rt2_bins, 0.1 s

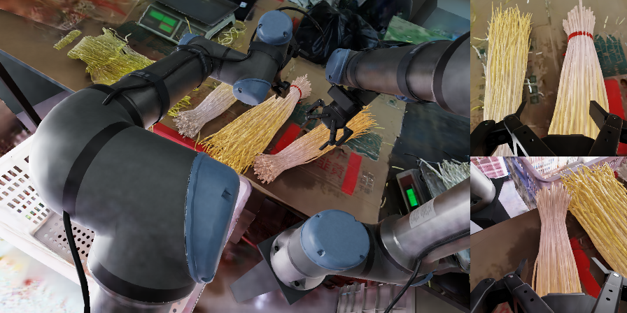R 274 -518 101, -5 59 -81, 100 8 0, 87. L 488 -475 129, 26 -37 -89, -89 -45 -7, 87. Camera 9 1 690, 42 -38 -83, -46 -87 17

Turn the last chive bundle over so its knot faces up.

0 128 128 128 128 128 128 0 124 116 124 125 125 125 0
